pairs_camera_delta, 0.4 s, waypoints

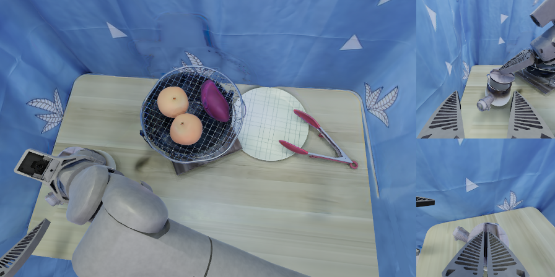R -341 67 529, -65 -3 76, 34 -90 26, 4. L -419 181 482, 11 -73 68, 99 8 -7, 118. Base. Camera 679, -5 -30 -95

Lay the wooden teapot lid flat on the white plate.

R: position x=-3 y=-5 z=-22 rotation rx=+1.0 ry=-2.0 rz=+0.3 grip=-4 | L: position x=+0 y=+0 z=+0 rotation rx=+0.0 ry=+0.0 rz=+0.1 grip=+2 | base forward=+0 left=+0 turn_left=+0.0
